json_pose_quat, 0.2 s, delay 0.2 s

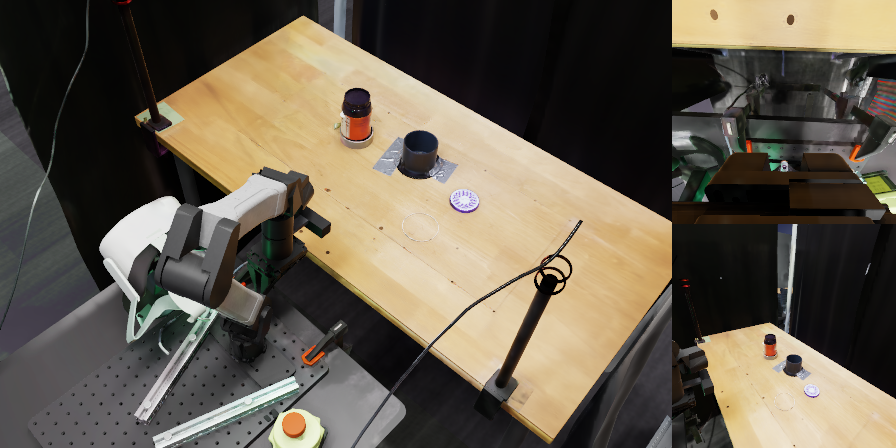R 78 51 54, -11 -2 -99, 9 -100 1, 9. Camera -297 -553 1137, 43 45 -78, 73 -69 0
{"arm": {"position": [0.078, 0.051, 0.054], "rotation": [0.008, 0.997, 0.046, -0.055], "gripper": 0.009}}

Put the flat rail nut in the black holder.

{"arm": {"position": [0.096, 0.057, 0.061], "rotation": [0.008, 0.998, 0.045, -0.036], "gripper": 0.000}}
